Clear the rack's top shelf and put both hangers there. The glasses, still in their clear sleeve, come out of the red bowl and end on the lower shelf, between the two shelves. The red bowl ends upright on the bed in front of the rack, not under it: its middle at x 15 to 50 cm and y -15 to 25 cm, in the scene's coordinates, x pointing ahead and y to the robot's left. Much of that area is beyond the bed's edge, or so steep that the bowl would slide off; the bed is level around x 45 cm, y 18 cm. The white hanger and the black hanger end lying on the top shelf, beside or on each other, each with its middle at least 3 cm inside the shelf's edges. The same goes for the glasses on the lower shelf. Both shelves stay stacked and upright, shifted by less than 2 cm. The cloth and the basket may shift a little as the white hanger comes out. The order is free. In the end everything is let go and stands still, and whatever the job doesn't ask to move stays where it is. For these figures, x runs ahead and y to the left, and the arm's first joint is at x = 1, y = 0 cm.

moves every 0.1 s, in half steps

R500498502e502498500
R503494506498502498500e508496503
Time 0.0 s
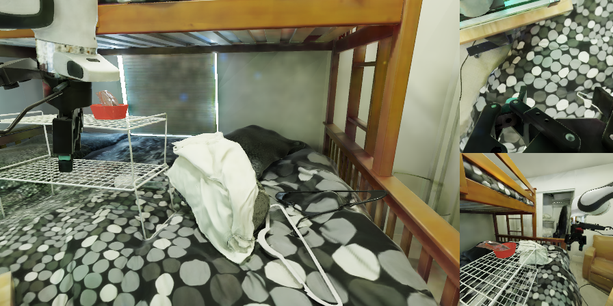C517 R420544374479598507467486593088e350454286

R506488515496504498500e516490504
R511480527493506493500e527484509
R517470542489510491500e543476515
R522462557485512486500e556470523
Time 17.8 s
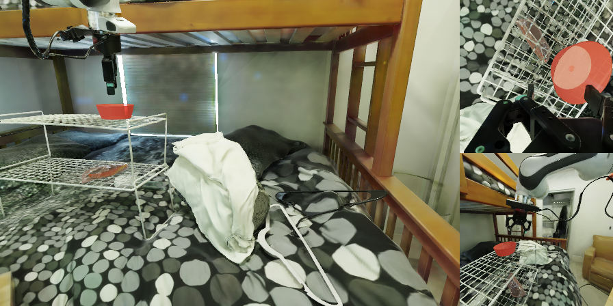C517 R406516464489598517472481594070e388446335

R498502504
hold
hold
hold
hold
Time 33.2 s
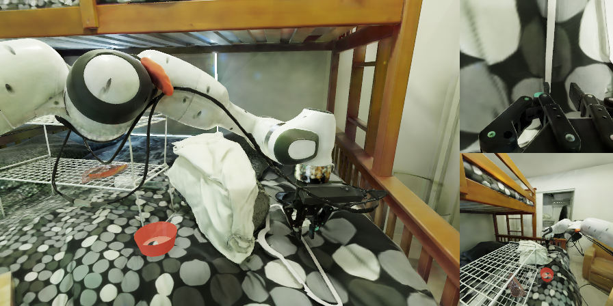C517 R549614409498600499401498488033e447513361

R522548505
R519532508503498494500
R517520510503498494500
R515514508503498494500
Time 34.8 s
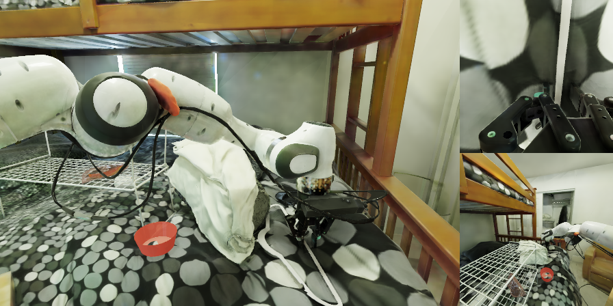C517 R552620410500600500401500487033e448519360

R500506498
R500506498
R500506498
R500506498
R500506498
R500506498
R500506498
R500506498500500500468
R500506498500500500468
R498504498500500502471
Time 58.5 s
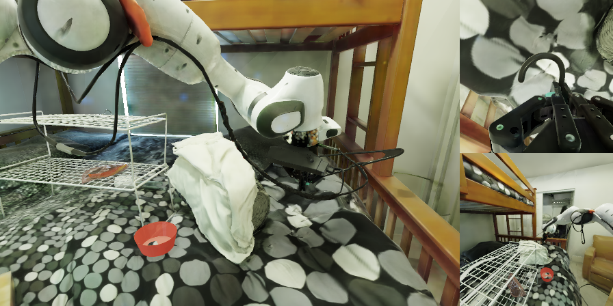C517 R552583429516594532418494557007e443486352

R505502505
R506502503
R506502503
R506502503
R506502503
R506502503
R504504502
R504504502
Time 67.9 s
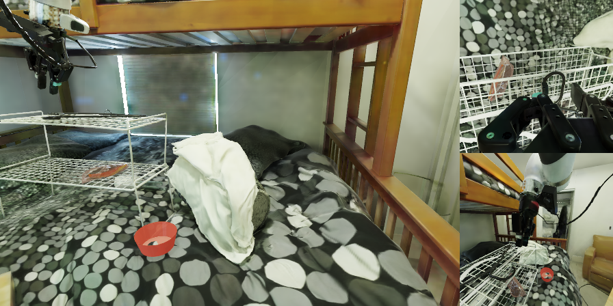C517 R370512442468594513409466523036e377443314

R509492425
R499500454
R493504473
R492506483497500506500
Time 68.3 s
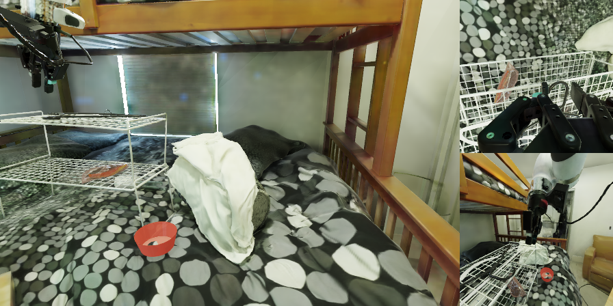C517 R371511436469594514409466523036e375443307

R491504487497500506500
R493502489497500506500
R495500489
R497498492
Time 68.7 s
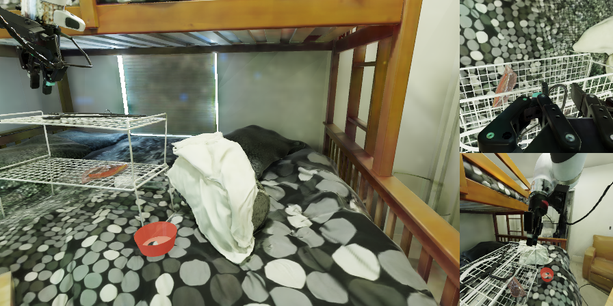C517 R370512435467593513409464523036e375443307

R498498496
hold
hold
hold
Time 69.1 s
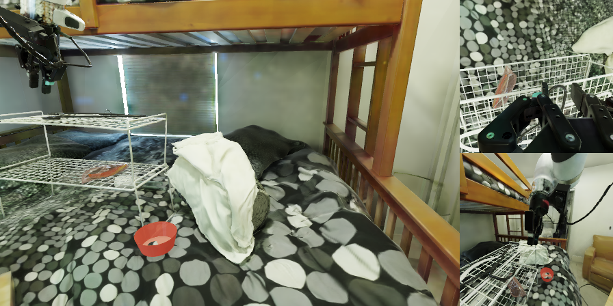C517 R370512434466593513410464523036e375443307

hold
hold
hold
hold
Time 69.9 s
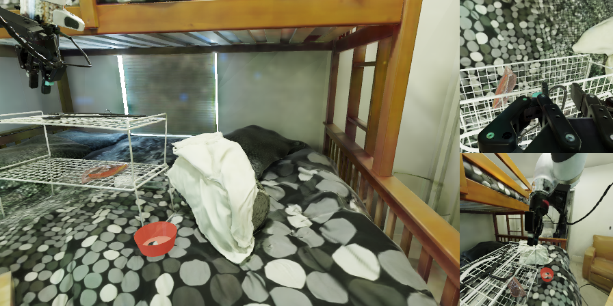C517 R370512434467593513409464523036e374443307

hold
hold
hold
hold
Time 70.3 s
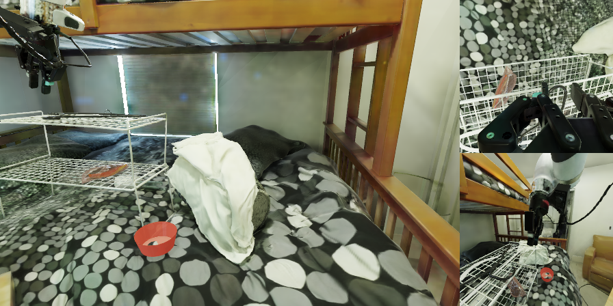C517 R370512434467593513409464523036e374443307

hold
hold
hold
hold
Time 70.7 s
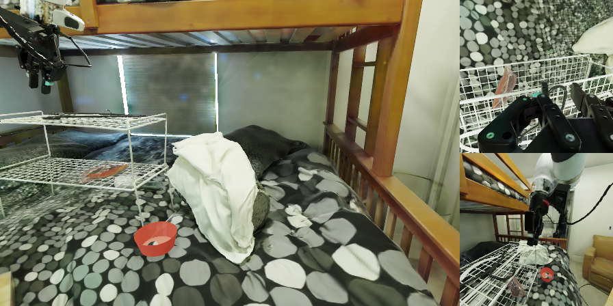C517 R370512434467593513409464523036e374443307

done
